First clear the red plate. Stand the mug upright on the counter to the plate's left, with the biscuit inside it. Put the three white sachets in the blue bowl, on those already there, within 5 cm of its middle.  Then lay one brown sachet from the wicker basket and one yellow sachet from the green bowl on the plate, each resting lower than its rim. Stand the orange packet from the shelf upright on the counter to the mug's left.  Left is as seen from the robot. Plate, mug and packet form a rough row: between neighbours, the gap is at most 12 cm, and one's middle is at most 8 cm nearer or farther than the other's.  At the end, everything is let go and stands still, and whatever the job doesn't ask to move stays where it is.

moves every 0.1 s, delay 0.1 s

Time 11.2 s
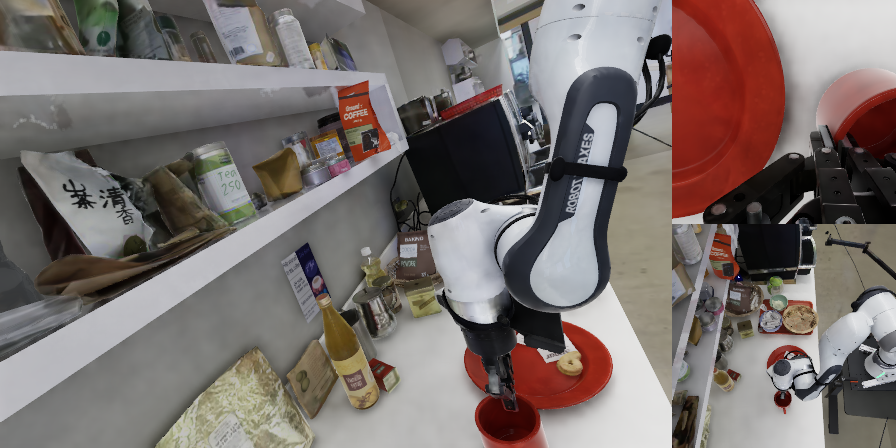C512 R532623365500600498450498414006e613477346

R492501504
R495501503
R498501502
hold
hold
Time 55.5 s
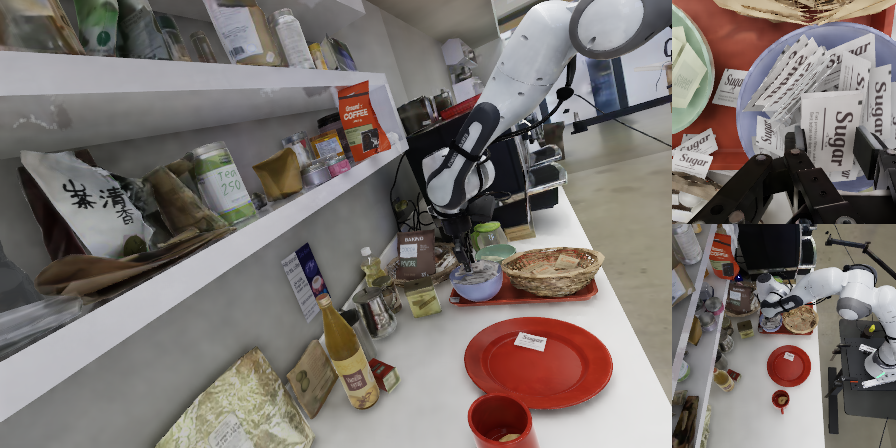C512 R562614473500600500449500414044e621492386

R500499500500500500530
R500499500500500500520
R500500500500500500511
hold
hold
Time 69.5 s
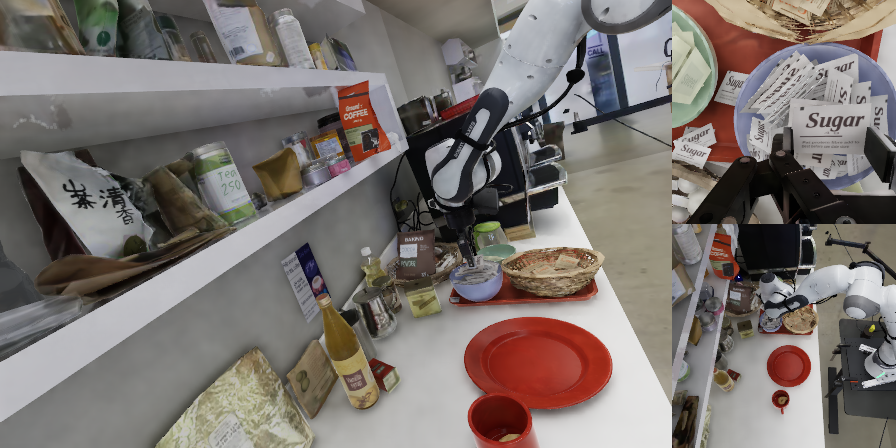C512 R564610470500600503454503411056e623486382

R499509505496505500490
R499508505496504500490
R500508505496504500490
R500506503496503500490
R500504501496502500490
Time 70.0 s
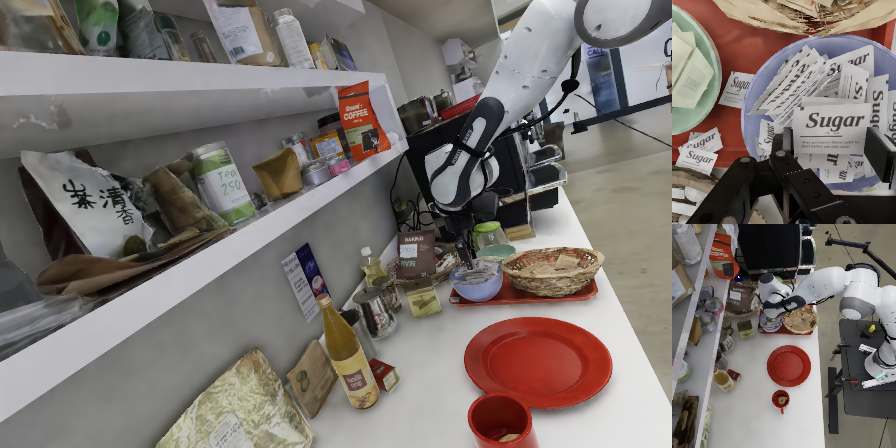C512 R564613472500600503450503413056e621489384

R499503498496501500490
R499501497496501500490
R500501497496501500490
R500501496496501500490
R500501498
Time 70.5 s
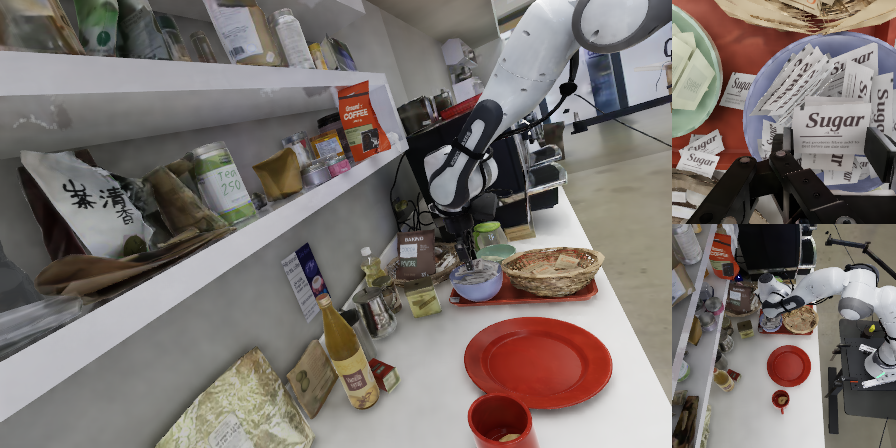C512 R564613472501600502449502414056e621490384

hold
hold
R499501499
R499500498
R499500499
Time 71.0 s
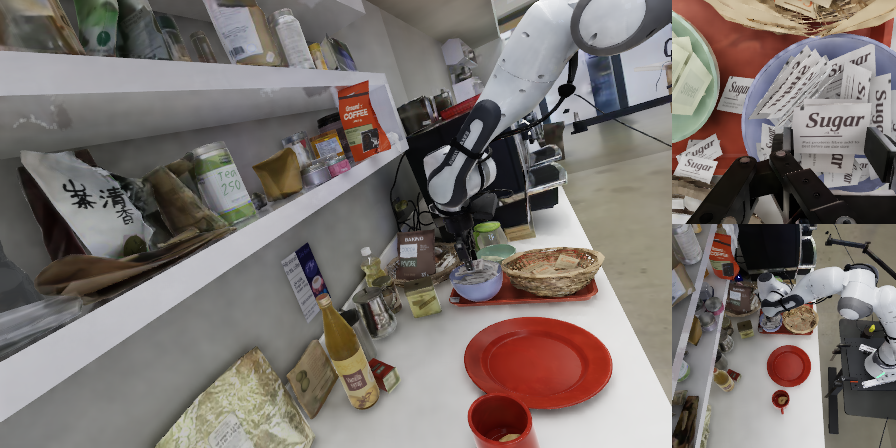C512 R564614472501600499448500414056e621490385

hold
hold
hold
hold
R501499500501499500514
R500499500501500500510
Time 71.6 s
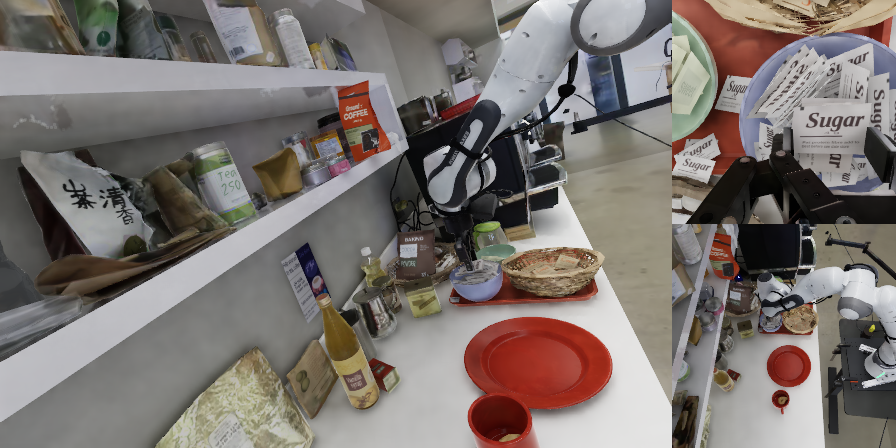C512 R564614472501600499449500414056e621491385

R500499500501500500510
hold
hold
hold
hold
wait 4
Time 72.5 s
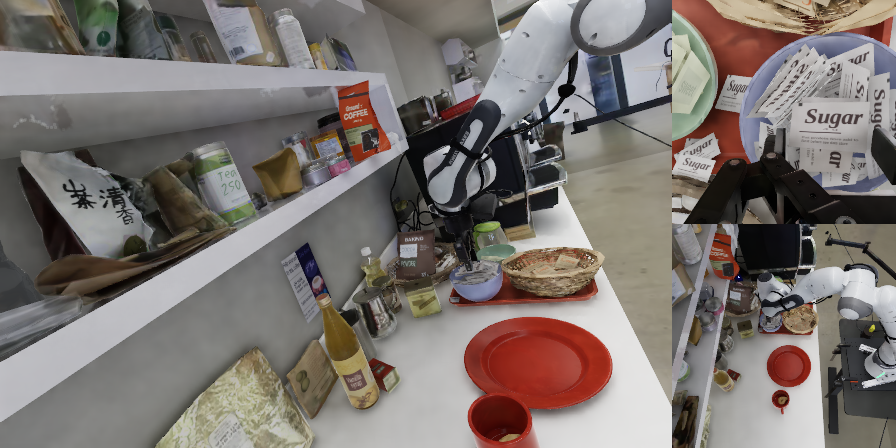C512 R564614472501600500449500414066e621490385

R504489496499500500500
R508478493497500500500
R520478484495501499500
R533482473493501498500
R542488465492501498500
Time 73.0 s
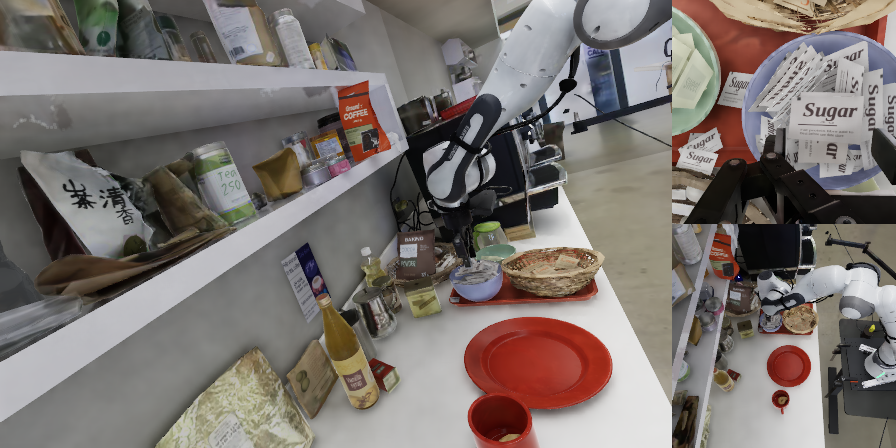C512 R565610472500600499449499414066e623488384

R547493460492500498500
R548495458491500499500
R548495458492500499500
R546495458492501500500
R545495460493501500500
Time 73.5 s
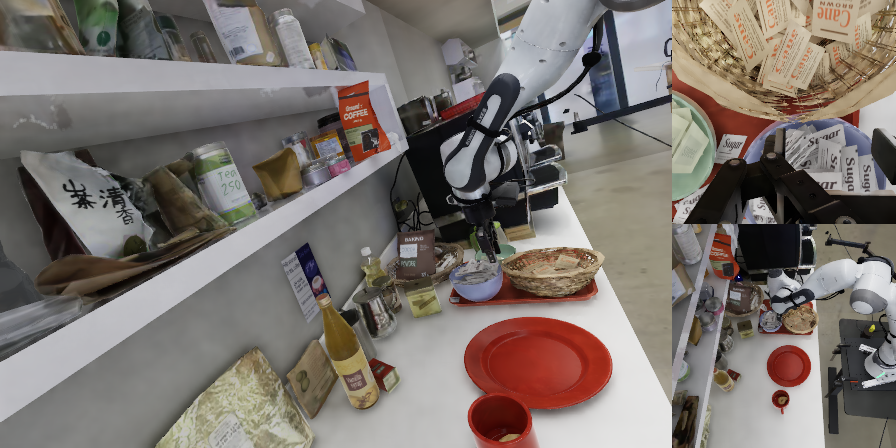C512 R581609459503599490448494415066e630479379

R540496463493501501500
R531496471495501501500
R523503478496501501500
R516508484496501501500
R512512489497500502500
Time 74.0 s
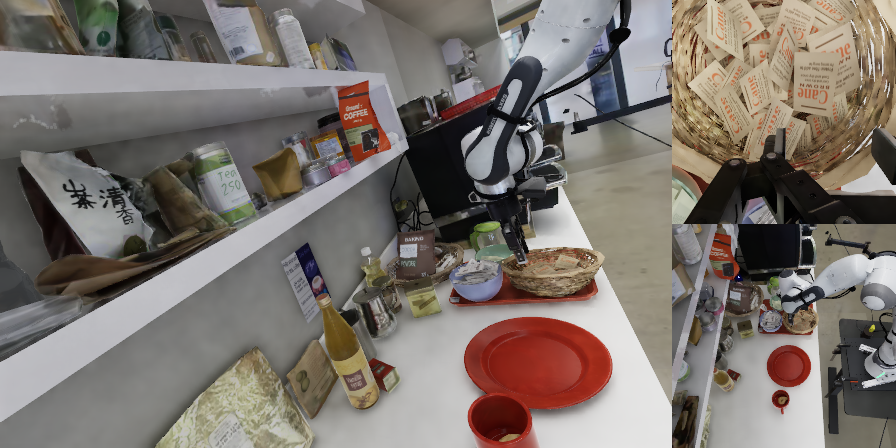C512 R592610448505599484447489416066e635474376

R509513493497500502500
R507512496
R505511498498501501500
R503511499
R503512500498501501500
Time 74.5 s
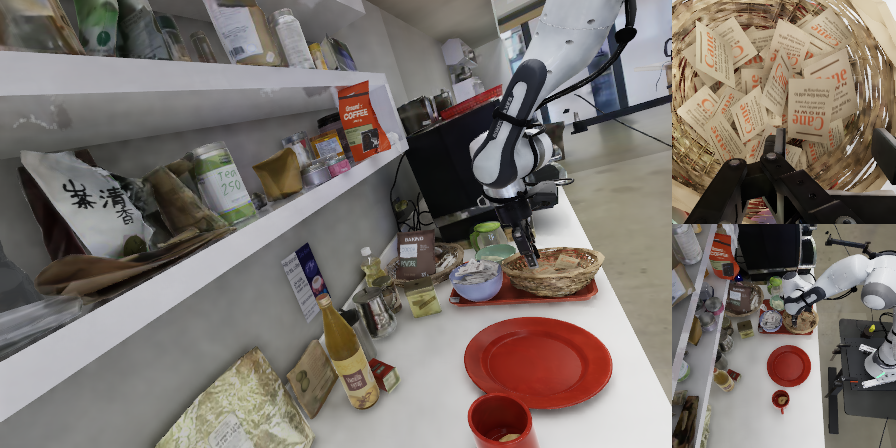C512 R595613445505598481447487416066e635473376

R502512500
R502511501
R501509502
R499506502
R498505503
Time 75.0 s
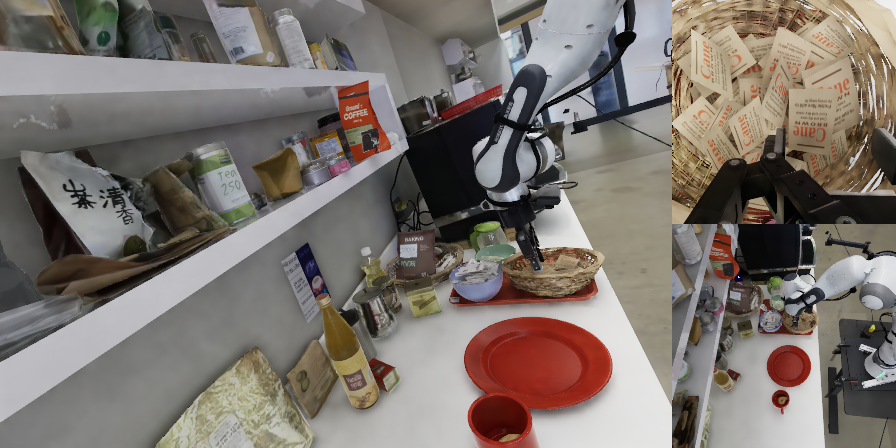C512 R596615444505598480446486417066e635474377

R498504503
R498504503
R498504503
R499503503
R499502503
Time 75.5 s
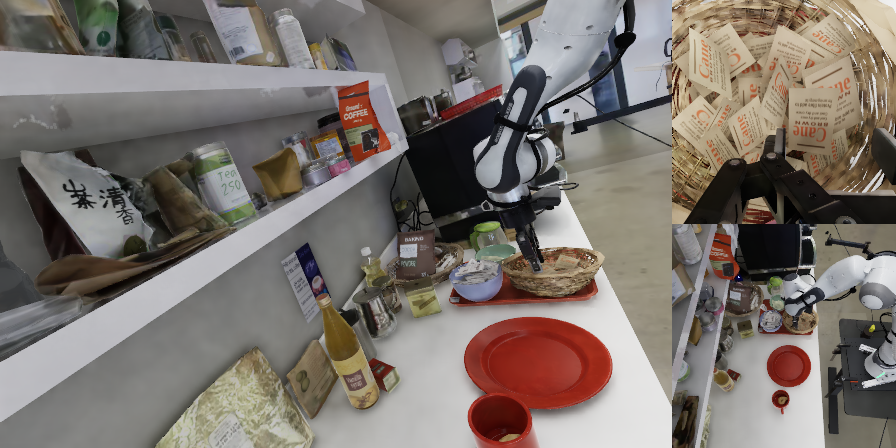C512 R596616445504598480446485417066e635474377

R499501502
R498500502
R498500502
R498499502
hold
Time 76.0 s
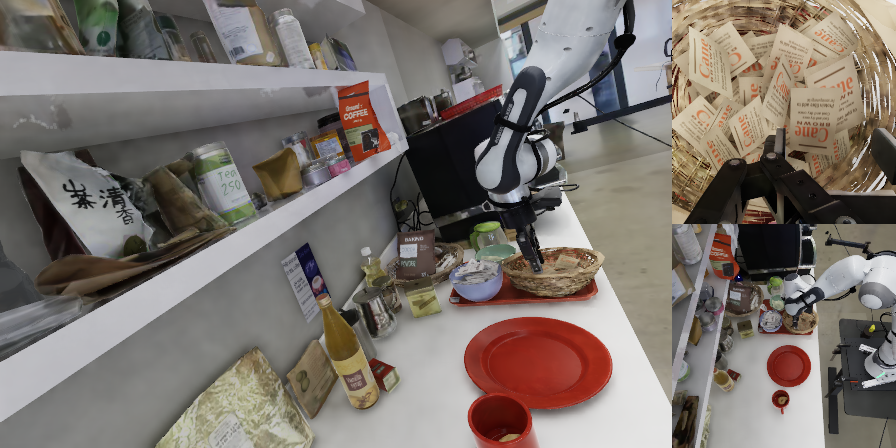C512 R596617445503598480446485417066e635475378

hold
hold
hold
hold
R501507499499501500484
R501512499499501500484
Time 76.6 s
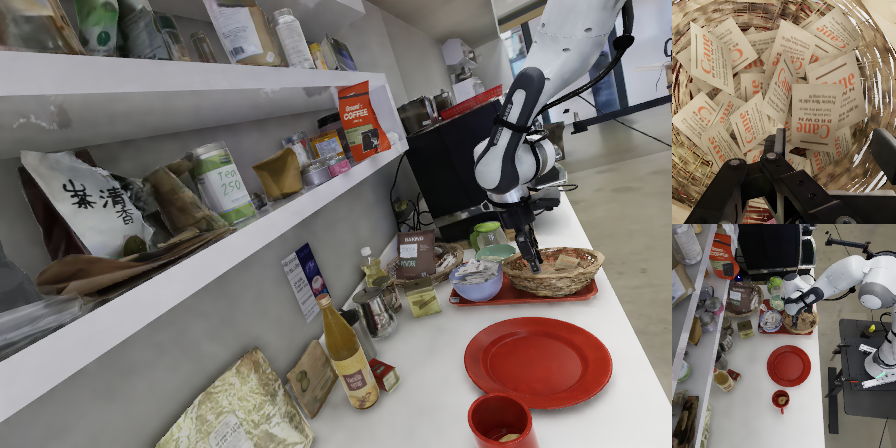C512 R595617445503598480446485417064e634475378

R501516499499501500488
R501517500
R500515502
R499513502501501500500
R499511502
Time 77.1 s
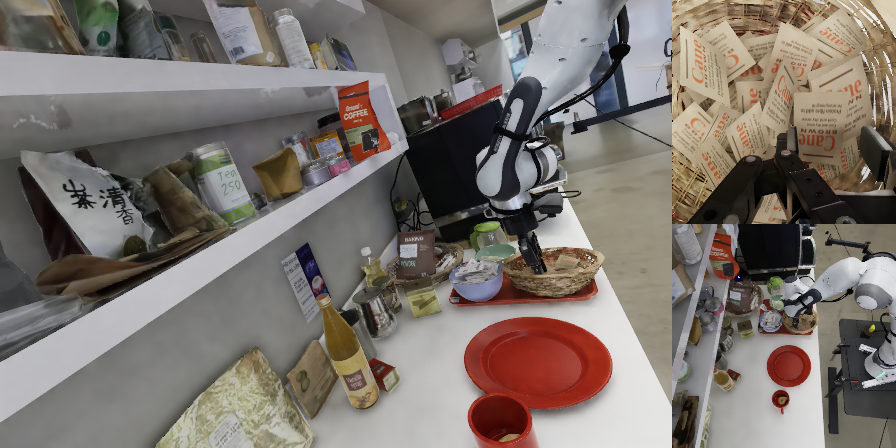C512 R596622445503598478445484418050e633478380

R499511502
R499510502
R499507502
R499504502
R499502502
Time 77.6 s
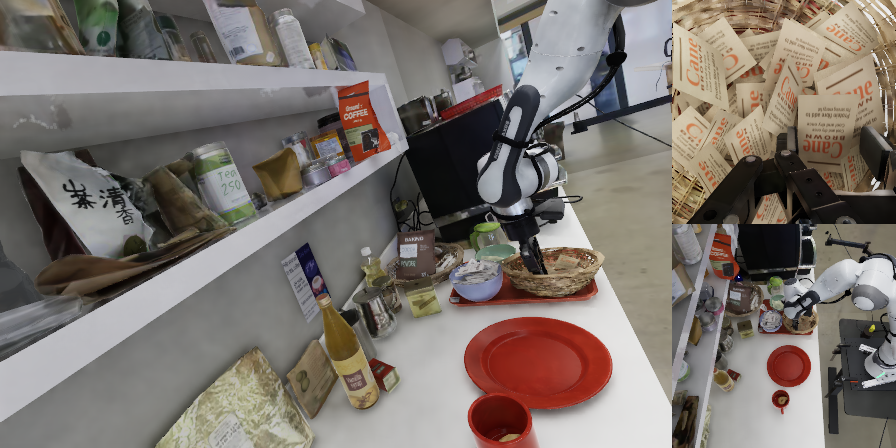C512 R596625445504598479445484418050e632479381

R499501502
hold
hold
hold
R500501499500500500460
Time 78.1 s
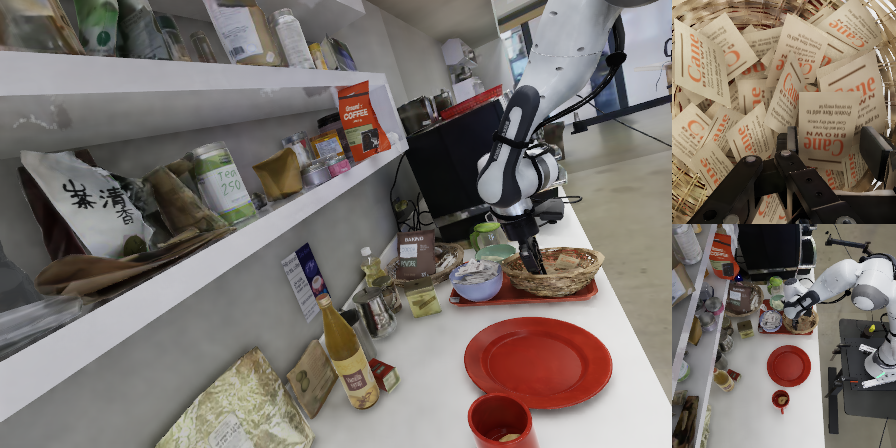C512 R596625445503598479445484418050e632479382

R500501499500500500460
R501501499500500500460
R502501500500500499461
R502501500500500499461
R502501500500500499461
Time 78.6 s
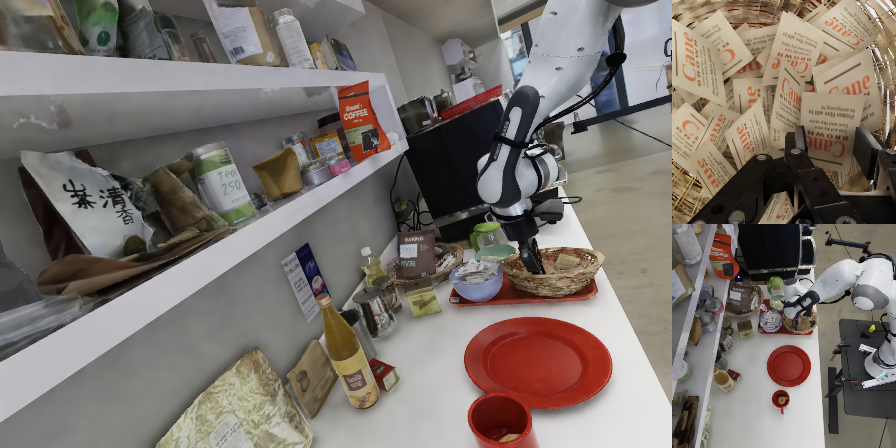C512 R596625445503598479445484418039e632479381

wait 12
R501494500
R501487500
R501465499501501500490
R501443499502502500490
R491437486503503501490
R483438472503504502490
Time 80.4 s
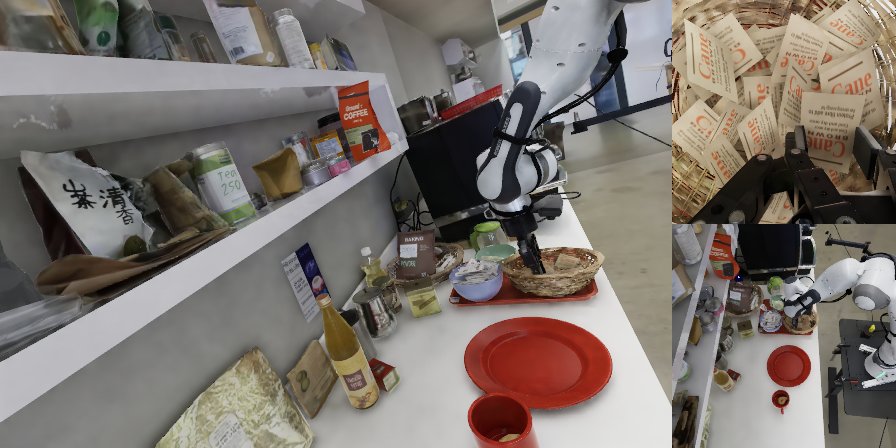C512 R596621447503598481444486418039e633477380

R481450462503504502490
R480470453502503501490
R480485451502503501490
R478496451503503501490
R483497463503502501490
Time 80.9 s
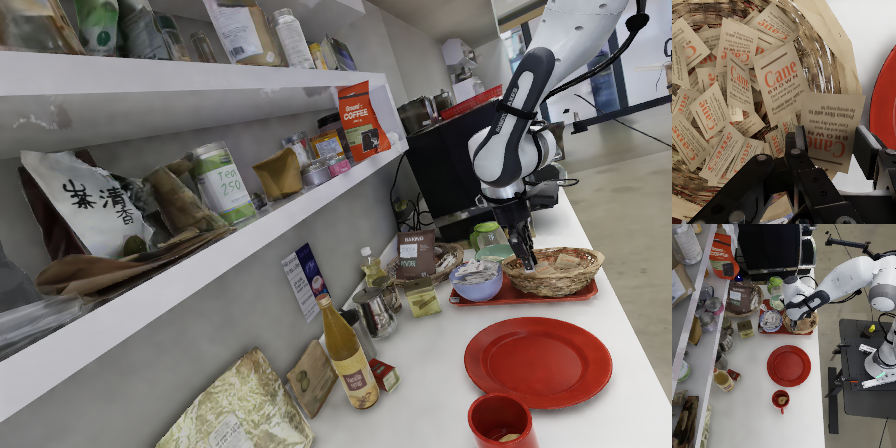C512 R588610437501599484441488420039e636470370

R481498464503502501490
R480498463503503502490
R476499459503503502490
R481497464503502502490
R479497462503502502490
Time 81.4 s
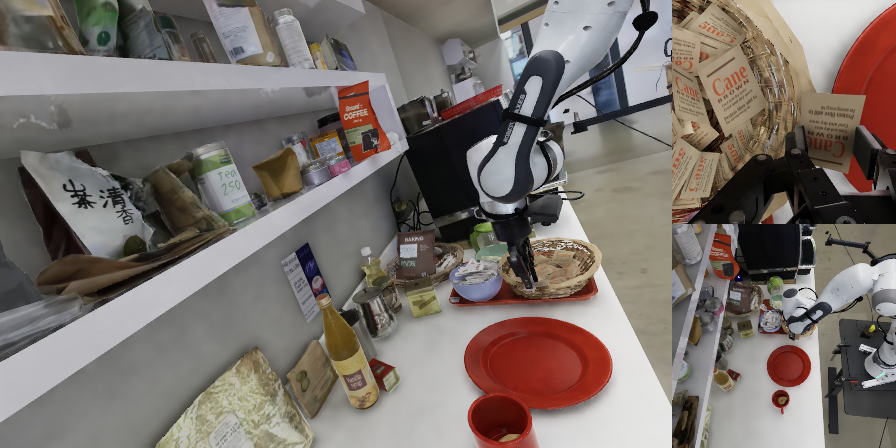C512 R580614425501599487440490421039e634470367

R478498462503503503490
R475499459503503503490
R480497467502503503490
R479498466502503502490
R478501466502503502490
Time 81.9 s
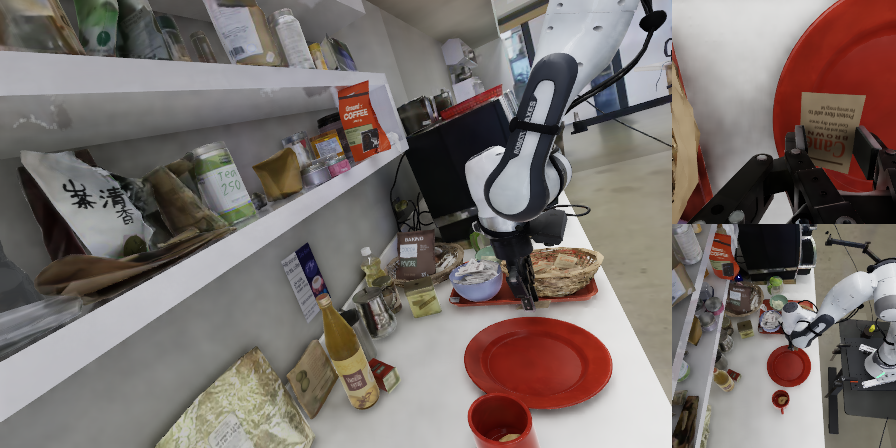C512 R571617413501599490439492421039e631470363

R474504462502504503490
R479504469502503502490
R479509469502503502490
R478512469503504502490
R477515468503504503490
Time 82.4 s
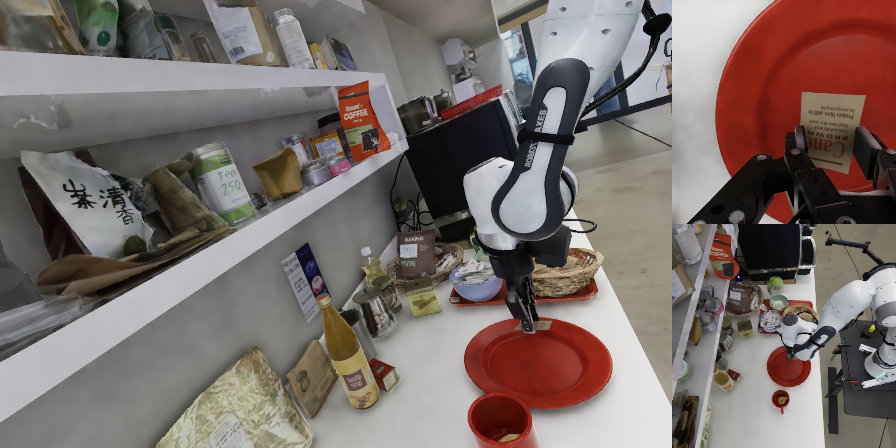C512 R564621402500600492438494422039e627471360

R480512472502504503490
R485514478501503502490
R489514485501503502490
R490513489501503502490
R490511491500503502490
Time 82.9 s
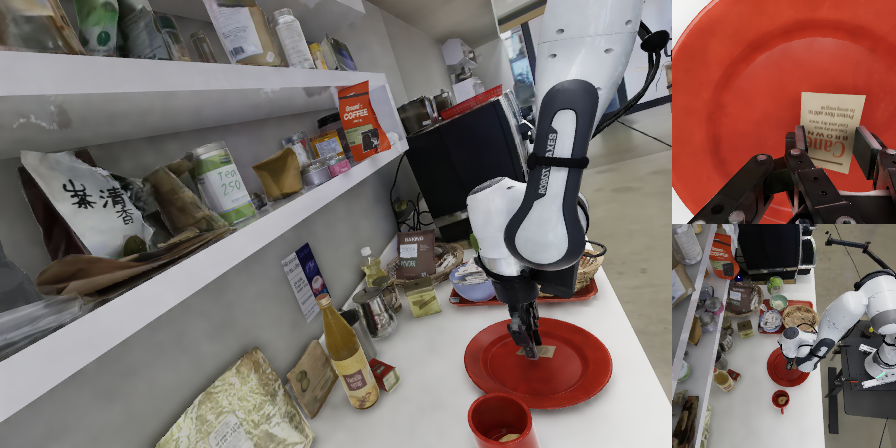C512 R559629394499600496436496423039e620475359

R489509491500503502490
R489506492500503502490
R488504493500503502490
R488503493500503502490
R488502493500502503490
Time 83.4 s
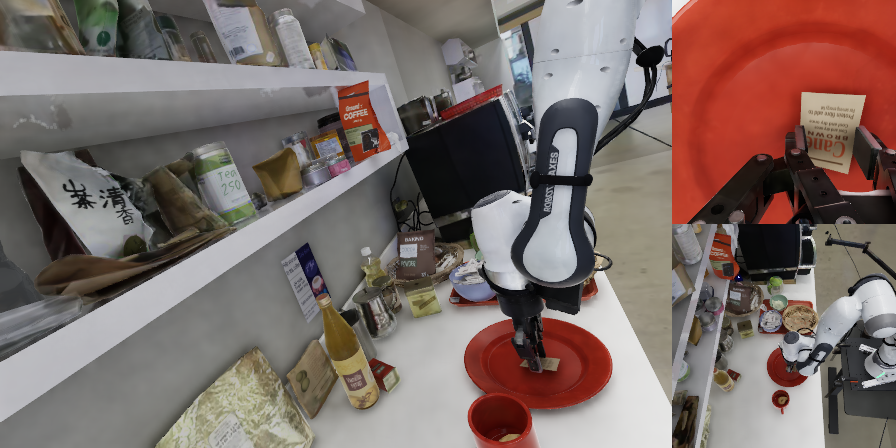C512 R559634393499600496436497423039e617477359

R488502493499502503490
R490500494499502502490
R491498495
R492498495499502502462
R493499496499502501467
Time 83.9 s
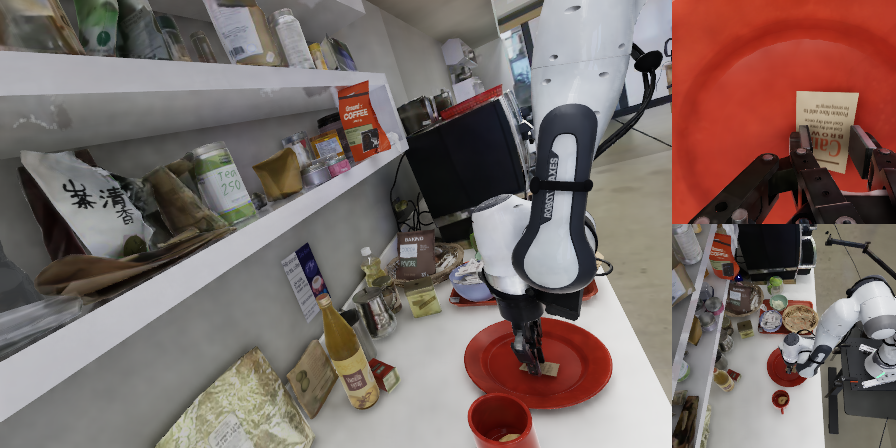C512 R557635392498600497436496424031e616478359

R495500496499502501472
R496501497499502501475
R497501498499502501479
R498502498499502500481
R499503499499502500482
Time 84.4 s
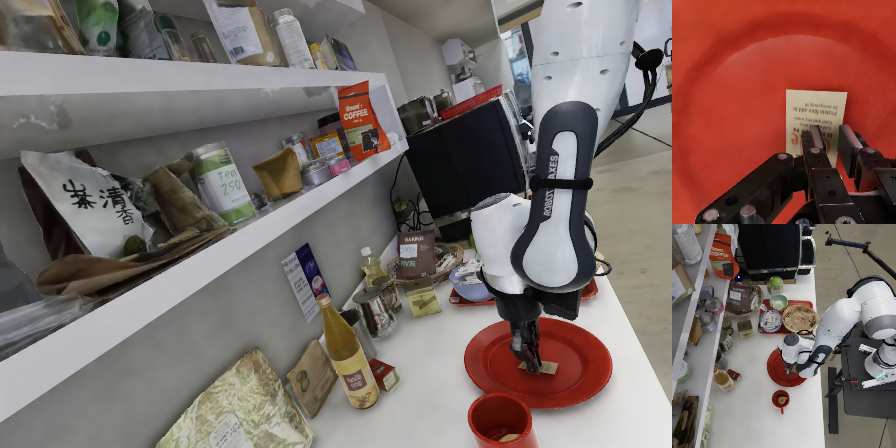C512 R556634391497600497436496424017e616478359

R499503499499502500483
R499503499499502500484
R499503499
R499503499499502500536
R499503499499502500536
R499503499499502500536
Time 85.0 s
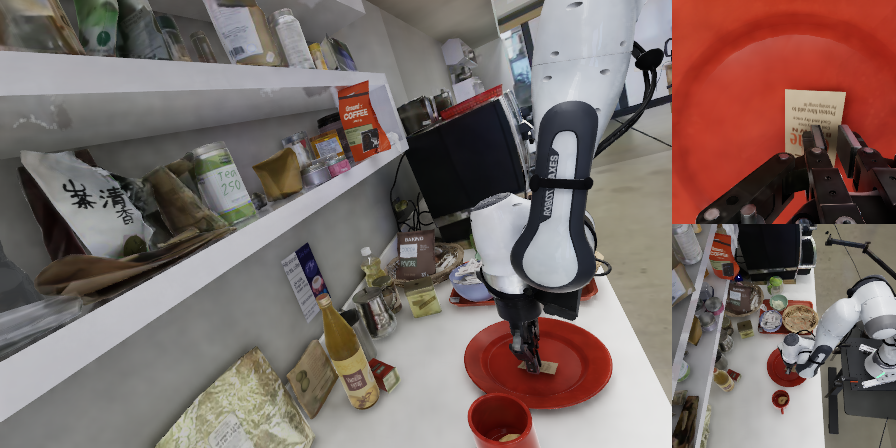C512 R556634391497600497436496423021e616478359

R497500500499502501525
R497498500499502501516
R498498499500501501506
R497497499
R498496499
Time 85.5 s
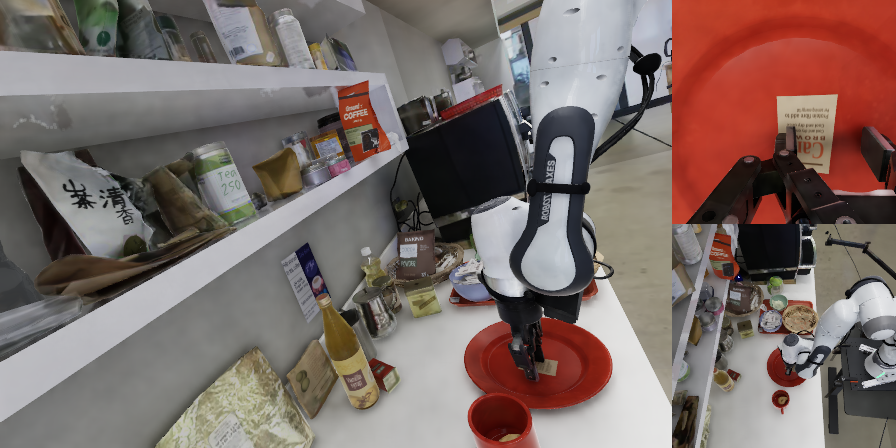C512 R556636391497600496434495425052e615479359

R498497499
R499497499
R499497498
R500497498
R500497499
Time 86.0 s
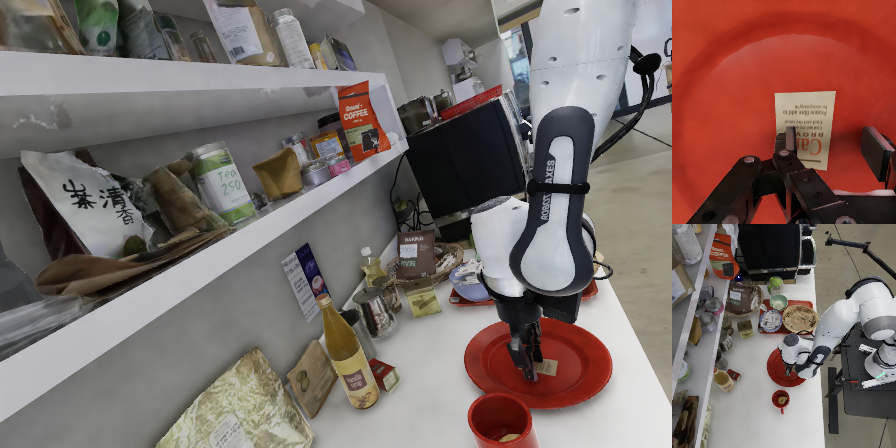C512 R555636391497600496434495425052e615479359

R501483500501501501500
R501468501501503501500
R504457506502504501500
R510450509503505501500
R518454517503505500500
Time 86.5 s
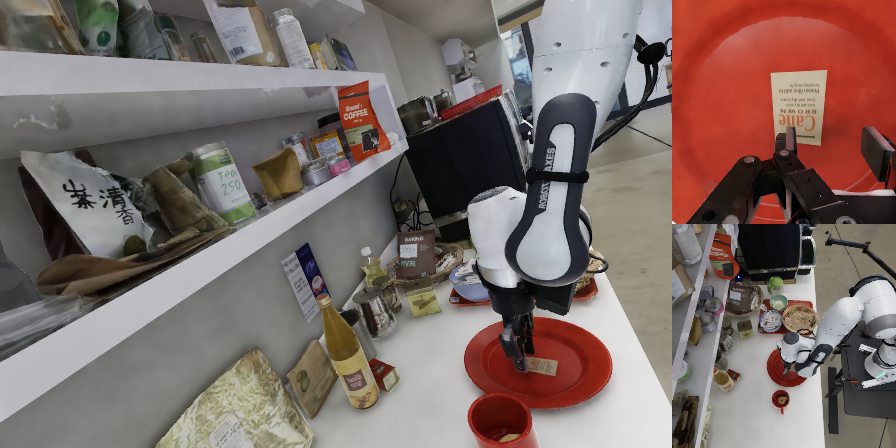C512 R553629393494600498433494426052e618476358

R524460525503505499500
R528467531503505498500
R525478524502504498500
R524484526501503498500
R524487529501503498500
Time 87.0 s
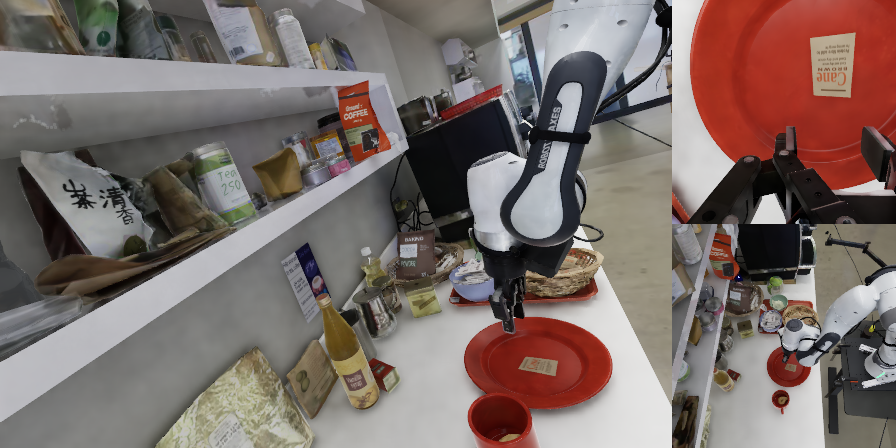C512 R557616404490599503428495431052e627469356

R526488536502503498500
R523490530501501498500
R522489533502501498500
R521488535502501498500
R521486540502501498500
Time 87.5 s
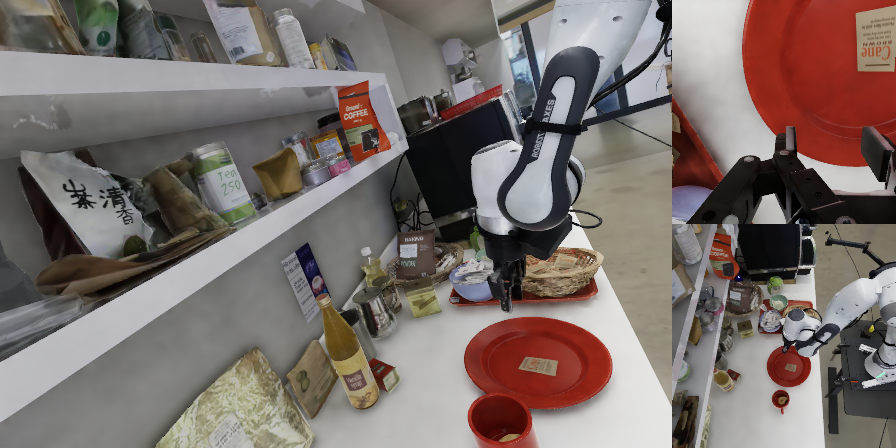C512 R564613417490599507423497436052e631468358

R518488533
R518489535501500498500
R519490537501501499500
R520489542502501499500
R517491534
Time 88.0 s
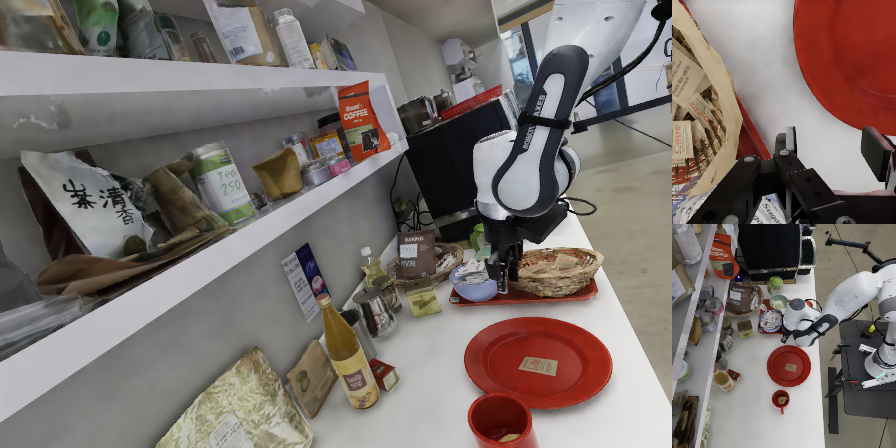C512 R568609429489599510421497439052e633468360

R517492536501501498500
R517494537501501499500
R518495542501501499500
R515498535
R515500537501501498500
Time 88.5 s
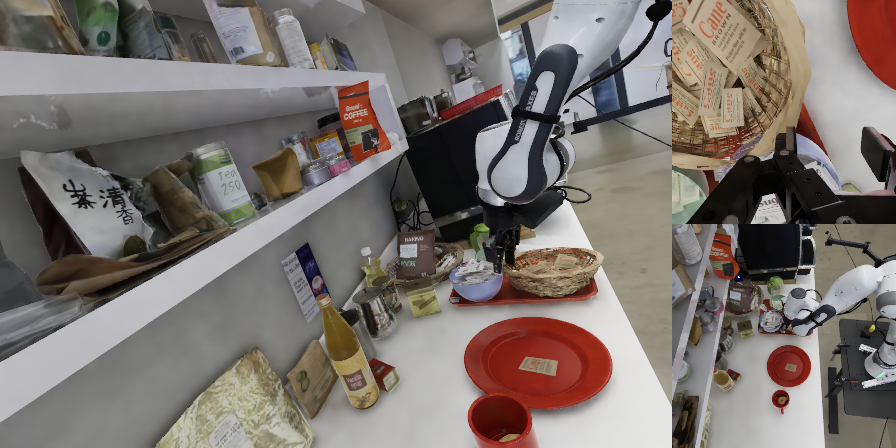C512 R575605444487598515418498443052e635468364

R515502539501502498500
R516502544501502499500
R513503536
R514504539501501499500
R514505540501502499500
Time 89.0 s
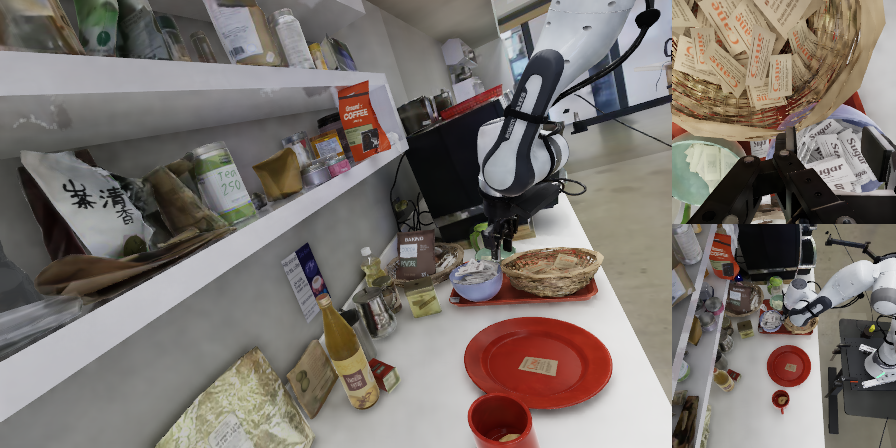C512 R580604456487597518416499446052e635469368

R514506545501502499500
R511506537
R512507539500501499500
R512507540500502499500
R513507544501502500500
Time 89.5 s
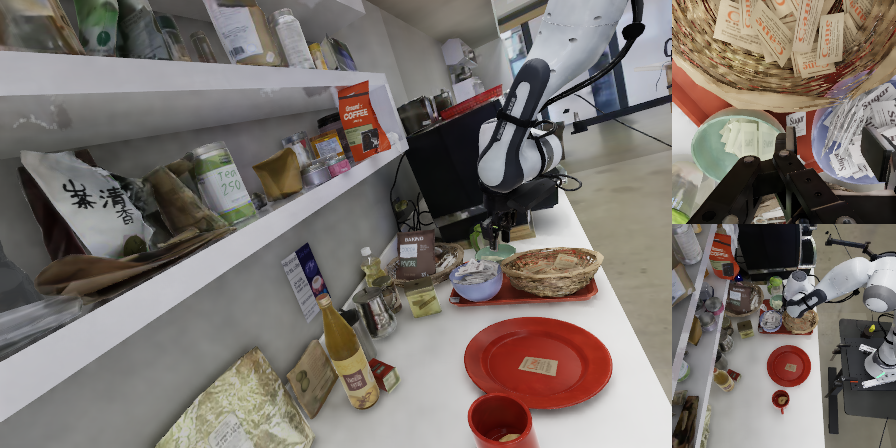C512 R586604472487597522413500450052e634473374

R510507536
R511510537500501500500
R511512539500502500500
R511513542501502500500
R509513536
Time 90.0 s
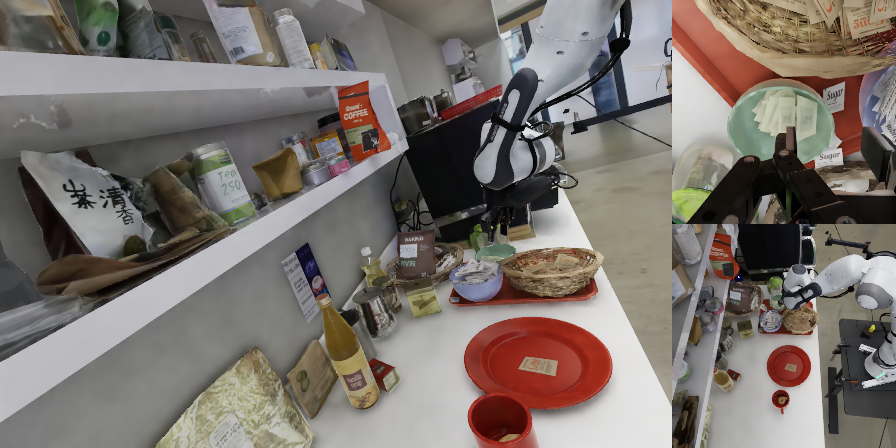C512 R591604484487596526411500455052e634477379

R505521526
R501526516
R499529510
R498528508
R499524508
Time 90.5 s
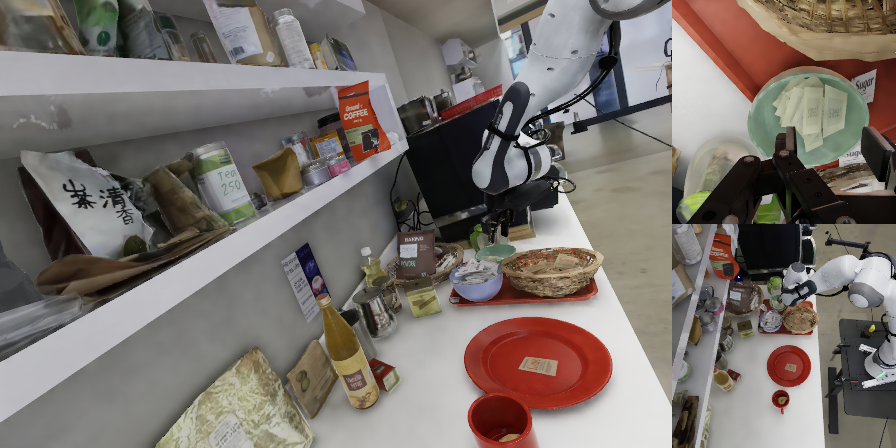C512 R594609491487596526410500456052e633482385

R499520509
R500517508
R500516508
R500516507
R500516507
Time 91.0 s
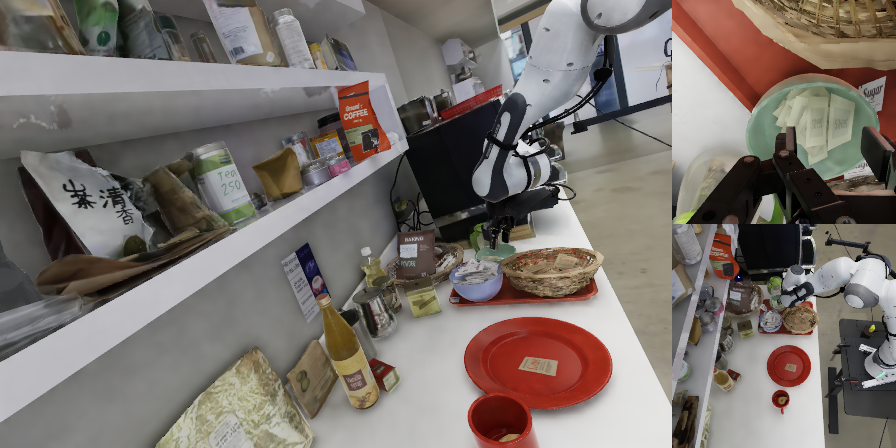C512 R594615492487596526410500456052e632485388

R500513506
R500511506
R500508505
R499507505
R499506504
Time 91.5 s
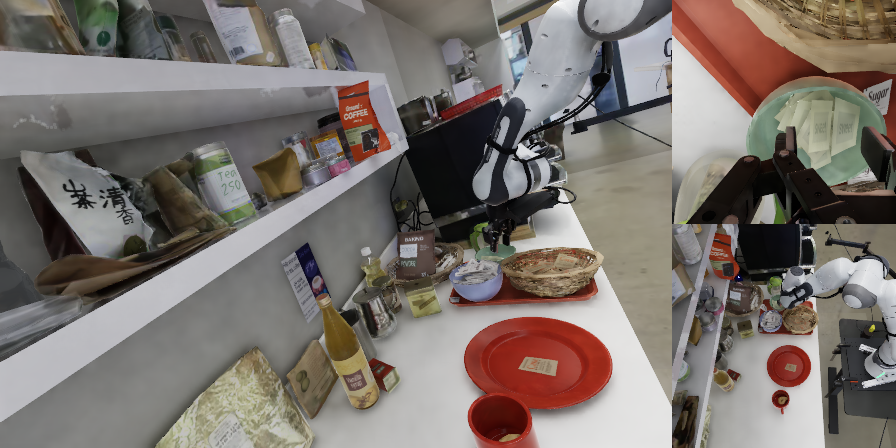C512 R594617493487596526410500456052e631487390

R500506504
R500506503
R500505503
R500503502
hold
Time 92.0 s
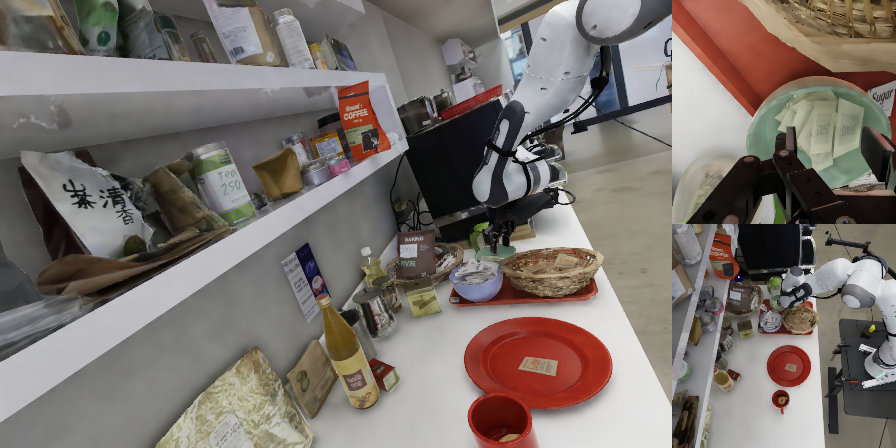C512 R594618494487596526411500455052e631488390

hold
R500498499
R500498499
R500499498
R500499498
R500499498
R501499499
R501499499
R501499499
R501499499
R501499499
R501499499
R501499499
R501499499
R501499498
R500507498500501500480
R500513498500501500480
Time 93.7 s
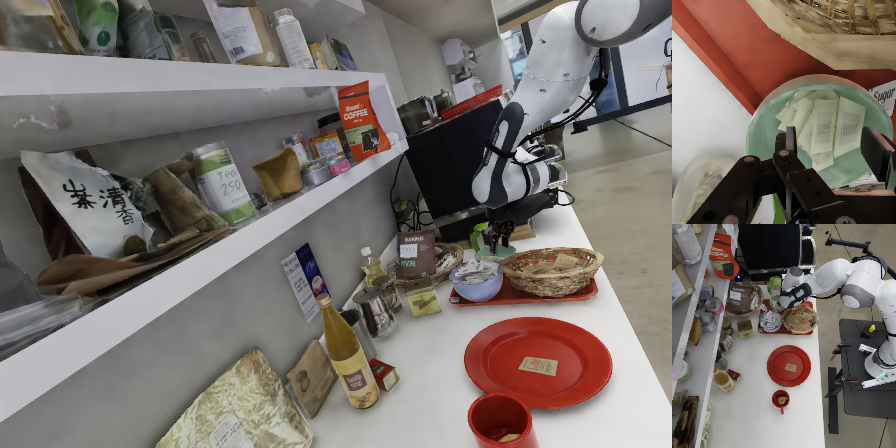C512 R594619494487596526411500455049e631489391

R500518498500501500484
R500521499500501500494
R500521500
R500520501
R499518502
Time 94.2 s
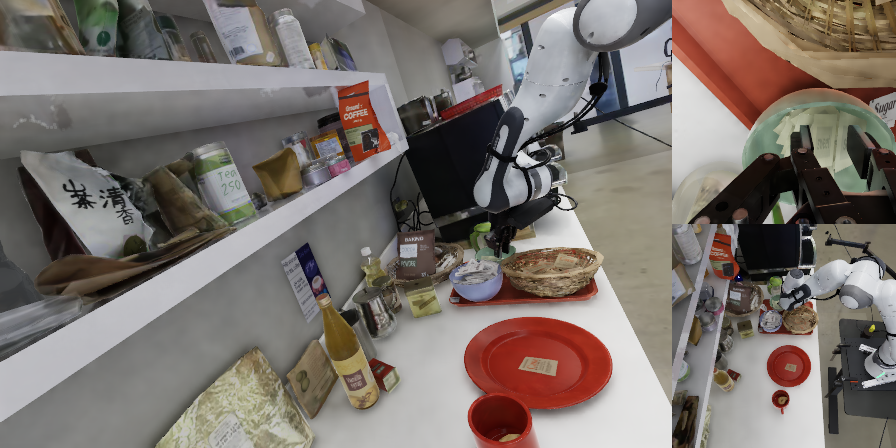C512 R594623493487596525410500456032e630490392

R498516503
R498516504
R497514504
R497511505
R497508506
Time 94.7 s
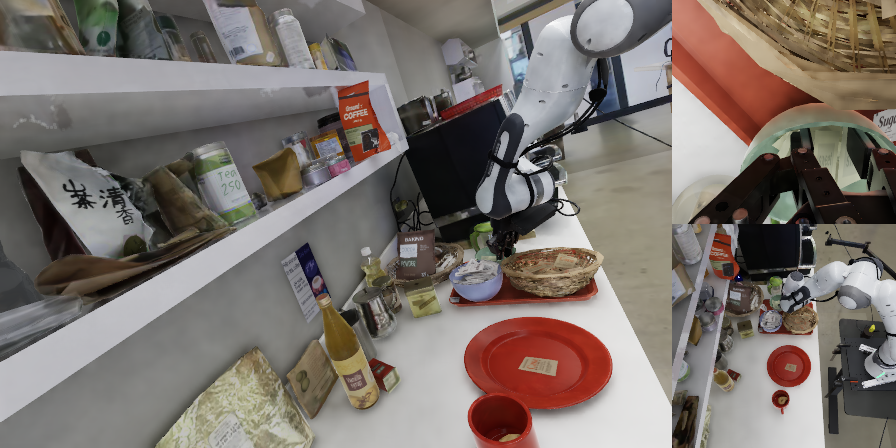C512 R594626492487596525410500456032e630492393

R497507506
R497506506
R498506506
R498505504
R499503503
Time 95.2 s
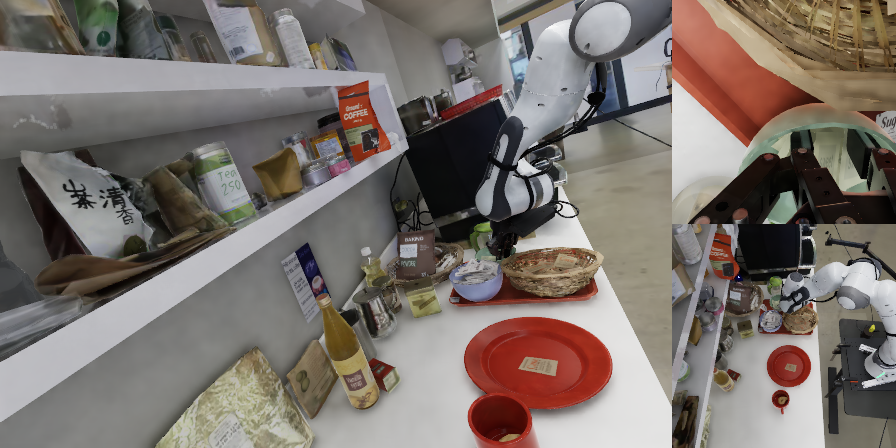C512 R594628493487596526410500456032e629493394

hold
hold
hold
hold
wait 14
R500500498500500500468
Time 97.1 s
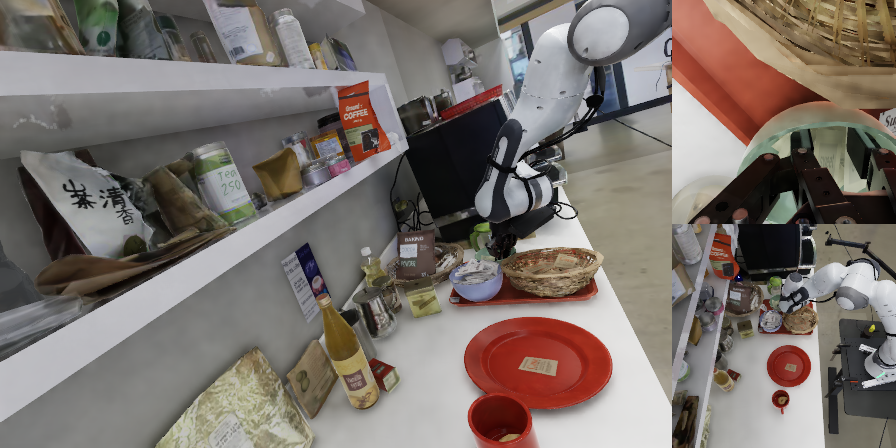C512 R593628494487596526410500456032e629494395

R500500498500500500468
R501500498500500500472
R503500499500500500482
R503501499500500500482
R502500499500500500482
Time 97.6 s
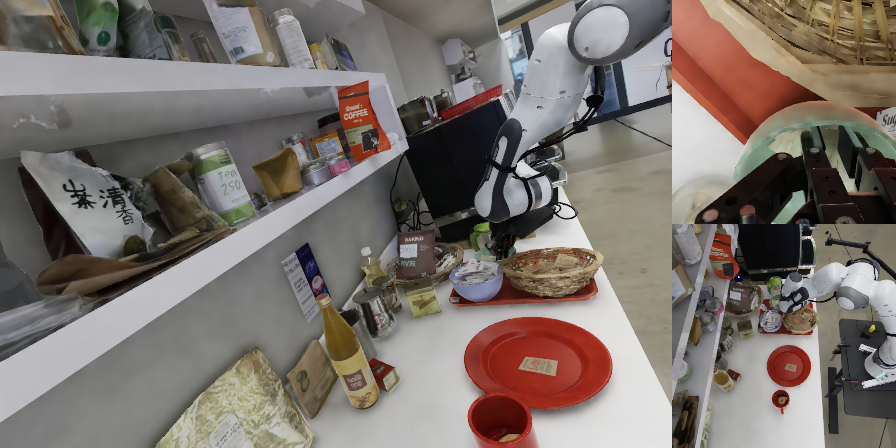C512 R593628494487596526410500455018e629494394

R502500499
hold
hold
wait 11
R500493501
R500487501
